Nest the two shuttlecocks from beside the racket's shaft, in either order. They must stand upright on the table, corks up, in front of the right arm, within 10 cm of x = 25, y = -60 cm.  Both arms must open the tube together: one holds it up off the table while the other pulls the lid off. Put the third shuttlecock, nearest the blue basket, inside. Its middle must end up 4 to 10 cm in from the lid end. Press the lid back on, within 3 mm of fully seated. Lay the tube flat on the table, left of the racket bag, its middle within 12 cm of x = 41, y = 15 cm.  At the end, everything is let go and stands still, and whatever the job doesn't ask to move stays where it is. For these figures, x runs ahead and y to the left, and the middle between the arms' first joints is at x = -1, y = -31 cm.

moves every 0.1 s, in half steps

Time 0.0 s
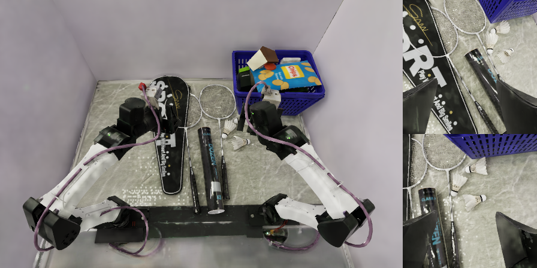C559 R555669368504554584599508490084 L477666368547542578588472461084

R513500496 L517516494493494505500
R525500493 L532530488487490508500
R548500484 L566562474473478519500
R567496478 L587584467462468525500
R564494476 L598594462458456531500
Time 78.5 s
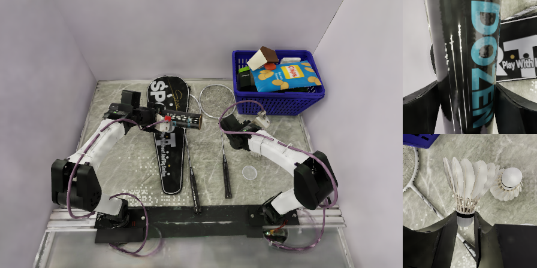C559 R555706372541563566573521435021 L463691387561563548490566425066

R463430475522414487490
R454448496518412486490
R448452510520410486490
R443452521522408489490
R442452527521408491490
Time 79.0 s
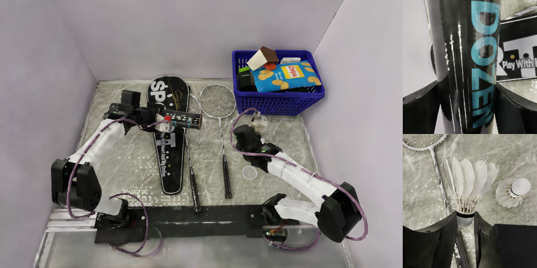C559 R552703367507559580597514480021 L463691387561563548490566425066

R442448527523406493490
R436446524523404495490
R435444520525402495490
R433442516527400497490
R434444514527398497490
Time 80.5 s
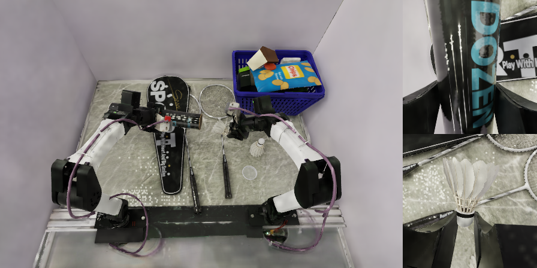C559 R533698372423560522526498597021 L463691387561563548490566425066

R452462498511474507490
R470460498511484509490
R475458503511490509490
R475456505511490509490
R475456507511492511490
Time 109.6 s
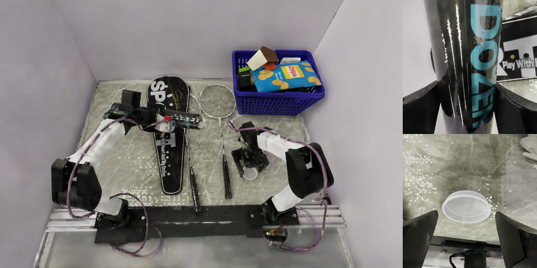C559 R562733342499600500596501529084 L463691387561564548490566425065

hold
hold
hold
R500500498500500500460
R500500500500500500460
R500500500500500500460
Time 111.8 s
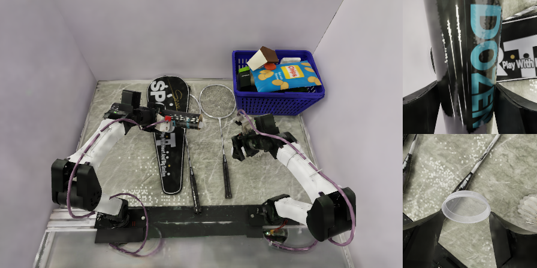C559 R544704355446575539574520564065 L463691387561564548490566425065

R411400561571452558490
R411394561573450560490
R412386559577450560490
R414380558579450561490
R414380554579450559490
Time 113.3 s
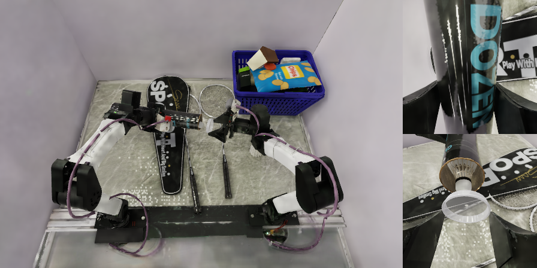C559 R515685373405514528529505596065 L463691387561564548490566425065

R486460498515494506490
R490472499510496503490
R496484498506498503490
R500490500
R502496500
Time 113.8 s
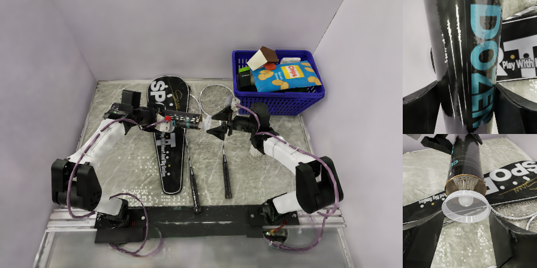C559 R513681373404510526526501596065 L463691387561564548490566425065

hold
hold
hold
R494502501498498500490
R487504504
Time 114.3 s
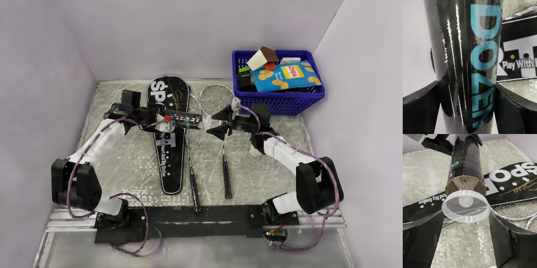C559 R513680373404509526526500597065 L463691387561564548490566425065

R483506508498496498490
R479508509496494498490
R479514509494494497490
R479522509492496497490
R477524505493494495490
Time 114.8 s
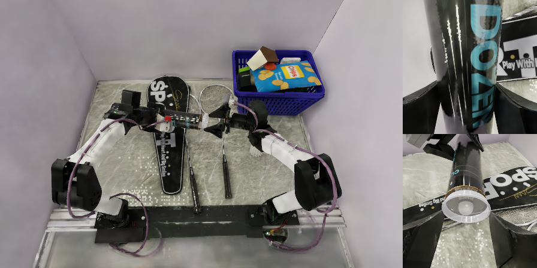C559 R510679374403508523523499597065 L463691387561564548490566425065

R481522506494496497490
R487518506494498497490
R493520505494500497490
R495520505494500497490
R495520505494500497490
R495520505494500497490
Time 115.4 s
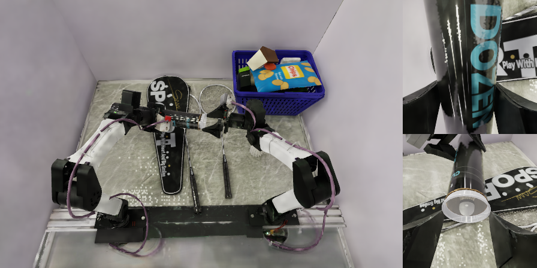C559 R509680374403509522522500598065 L463691387561564548490566425065

R495516505
R498510504
hold
L502498498
L502498498
L502498498
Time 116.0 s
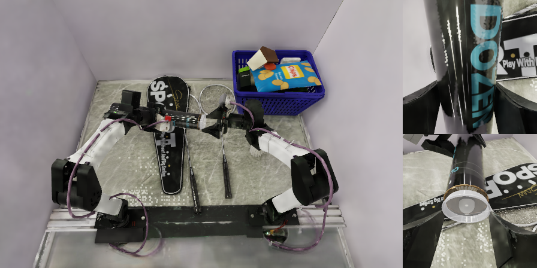C559 R508682374403510522522502597065 L463691387560564548490566425065

L502498496
L502498496
L502498498
L502498498
hold
hold
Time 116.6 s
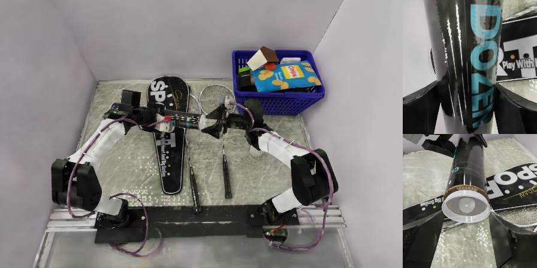C559 R508682374403510521522502598065 L463691387561563548490566425065

hold
R504500502
R504500502
R504500502
R504500502
R504500502
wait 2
R496500501
R490500503500498500490
R482500502500496500490 L506498497500502498490
R474500499500492500490 L515498494501506496490
R467502494500490500490 L528494487499512492490
R461502487502488500490 L541490481499516490490
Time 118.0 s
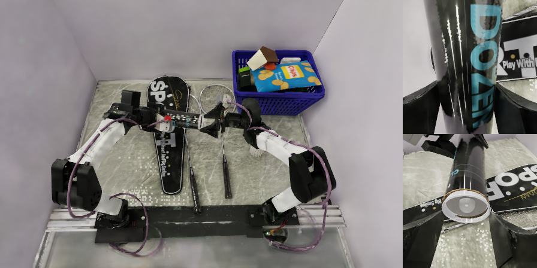C559 R506682375403511520520503598065 L463691387560564548490566425065

R466500486502490500490 L543490481499518490490
R464498481502488500490 L555486477500522486490
R463494477502486500490 L566480472500526482490
R459494475504486501490 L572478471501528480490
R461494473504486501490 L573476469501528480490
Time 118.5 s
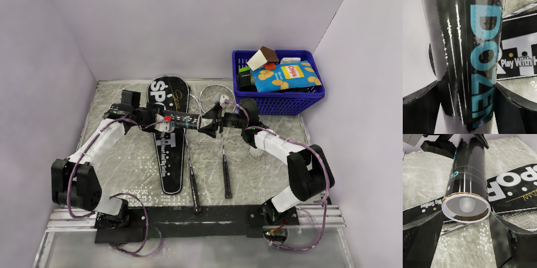C559 R504683375403512519520503598065 L462691387560565548490565425065

R461494473504486502490 L579474468501532478490
R459494471504484502490 L583472466501534476490
R456494468504482502490 L587472463501536476490
R454494468504482502490 L594470460501538474490
R454494466504482502490 L596468460500538472490
R454492466506482503490 L596468460502538472490
R454492466506482503490 L596466460502538472490
R454492466506482503490 L596466460502538472490
R456492466506482503490 L598466460502538472490
R456492466506482503490 L598466460502540472490
R456492466506482503490 L598466460502540472490
R456492466506482503490 L598466460502538472490
R456492466506482503490 L598466460502538472490
R471492476504486502490 L574474471501530478490
R484492486504492502490 L549480482502520484490
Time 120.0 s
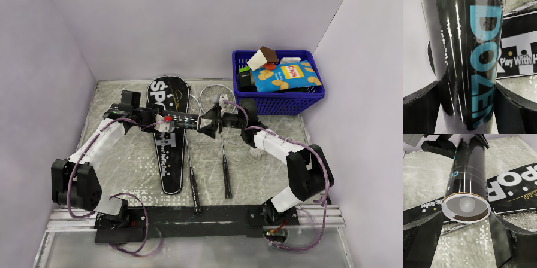C559 R504683375403512519520504598065 L462692387559565548489565424065

R499492496504496502521 L527486493503510490490
R512490504504500502521 L505494505504502497490
R510490503504500502519 L508494503
R508494501 L505494505
R523492493502502500500 L505494505
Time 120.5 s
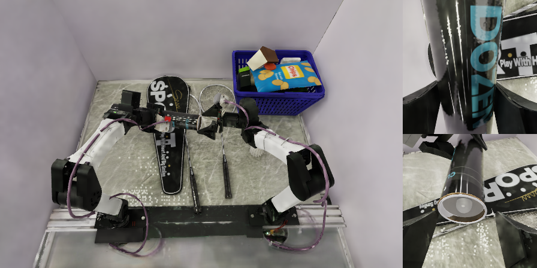C559 R504682375403511520520502598084 L462692386560565547489565424065

R538492487502506500500 L505494505
R559482481 L491498505501492496490
R570480473 L479502507495484493490
R575480467 L452510510487466490490
R572490461494494497500 L428518513477448487490
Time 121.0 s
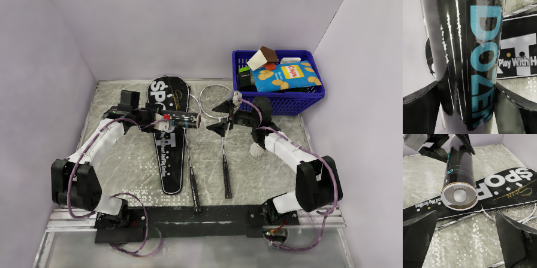C559 R515675376404508527527498596084 L460692387559565548496562422065

R548508460490490497500 L403526516472434486490
R523522463488490496500 L393532515466424486490
R504532466486488496500 L390540512462422485490
R500532470488490496500 L390544512460420485490
R499528474490492497500 L386548512460418485490
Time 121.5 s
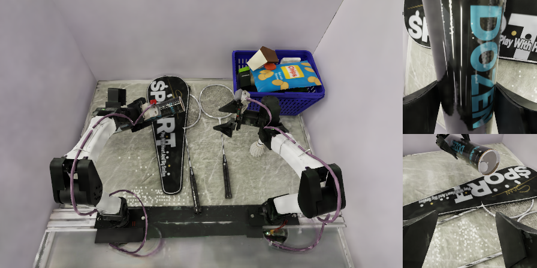C559 R520673374404508526526498597084 L442697389543570557535545418065

R501526476490492497500 L384550509460418485490
R501522480492494497500 L380554507460418485490
R500510486 L378558507460418485490
R499502492 L376564504460418485490
R501498496 L375568502458418484490
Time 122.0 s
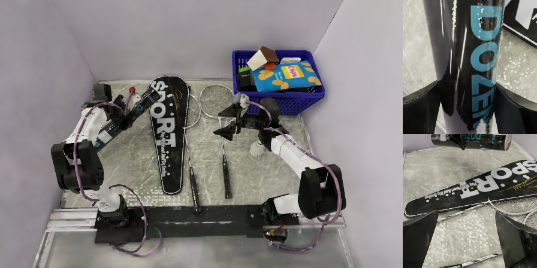C559 R520677372403511523523502597084 L423705392525579556571524434065

L373572500458420484490
L373574500458420484490
L386576495461426487490
L401578489465434489490
L433578485473452492490
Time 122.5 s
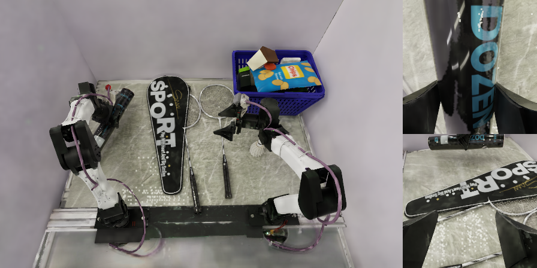C559 R520676371403511522523502597084 L400718395511589545595504468065

L458576484480466495490
L477572487488480498490
L485568492494486501490
L487556490496490503490
L488546486494492503490
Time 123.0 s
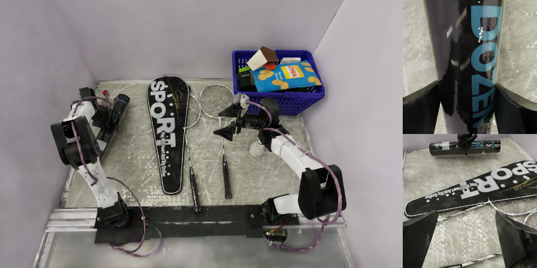C559 R520676371403511522523502597084 L397728395509591541598499479065

L488532486494492503490
L488524486494492503490
L488524484494492503490
L488526482492494503490
L490524483492494503490
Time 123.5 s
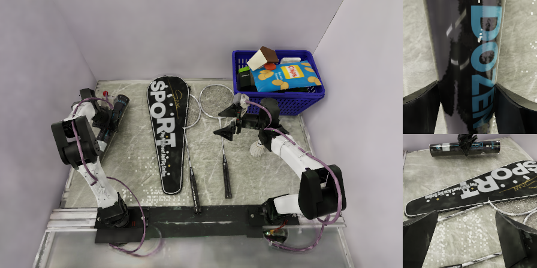C559 R520676371403511522523502597084 L396730395507591540598500481065

L494520485494496501490
L497510492
L499502496
L499502496
L499502496498500500519
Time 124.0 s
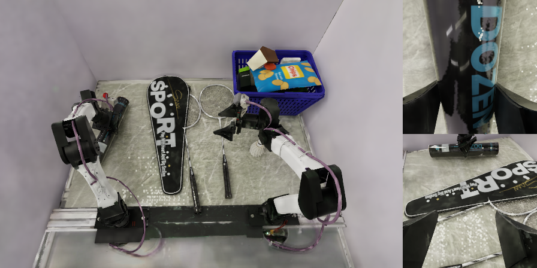C559 R520676371403511522523502597084 L395731394507592539598500482065

L501502496500500500519
L499502496500500500518
hold
L502496502
L501494504
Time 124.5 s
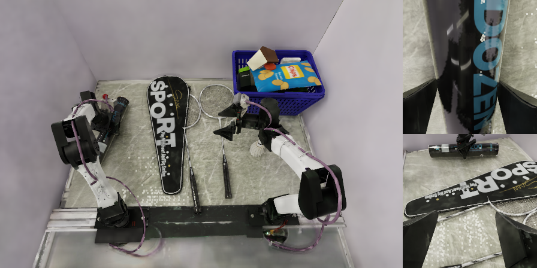C559 R520676371403510522523501597084 L395732393506592538598500483083

L501494504
L501494504
L501494504
L501474504
L501454504
L502420500
L500390500
L500370484
L498362467
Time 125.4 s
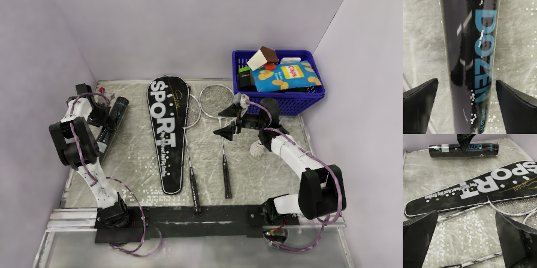C559 R520676371403510522523501597084 L394723394506592539598501483083

L497372443
L495384427
L497406427
L502420436496504498500
L507444459496506498500
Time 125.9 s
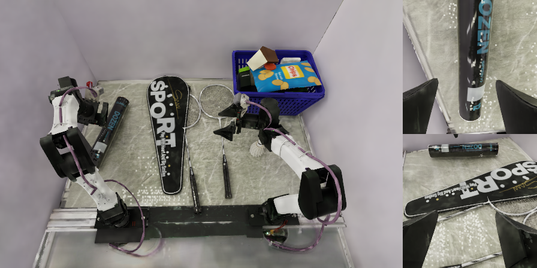C559 R520676371403510523523501597084 L391703383504592539599502486083

L511464477499506496500
L510478487501506496500
L509482493500506498500
L507482495502506498500
L506482497502506498500
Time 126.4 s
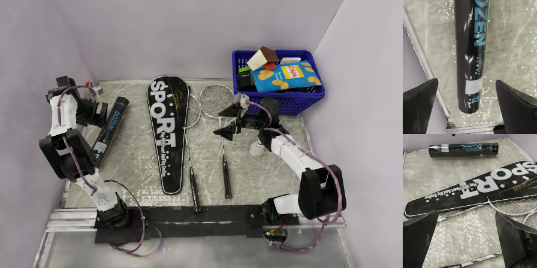C559 R520676371403510523523501597084 L392701381506593537599500484083

L506482499504504499500
L504482501
L502486500
L500492500
hold
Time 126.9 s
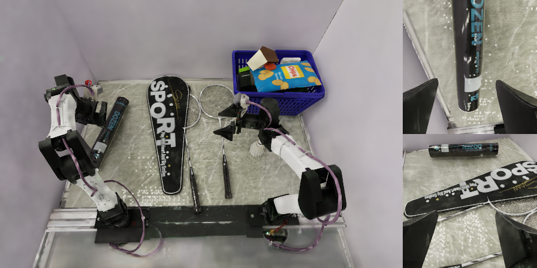C559 R520676371403510523523501597084 L393699381507592539598500483083

hold
L498504500
L500504502
hold
hold
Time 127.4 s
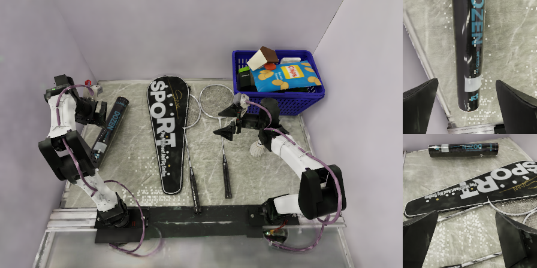C559 R520676371403510523523501597084 L393699381507592539599500483083

hold
hold
hold
hold
hold
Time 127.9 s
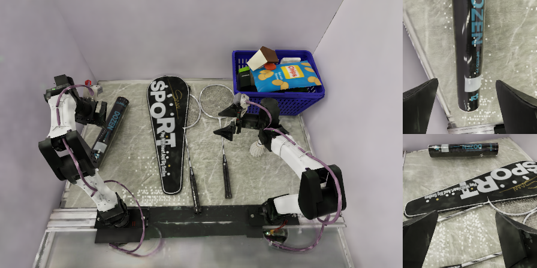C559 R520676371403510523523501597084 L393699381507592539599500483083

hold
hold
hold
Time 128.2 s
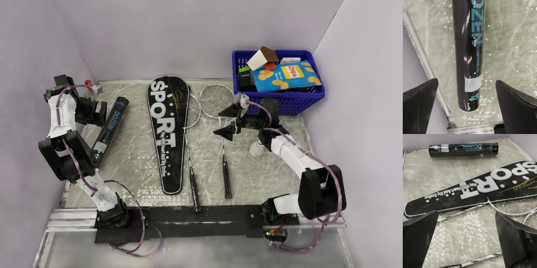C559 R520676371403510523523501597084 L393699381507592539599500483083

hold
hold
hold
hold
hold
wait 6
done
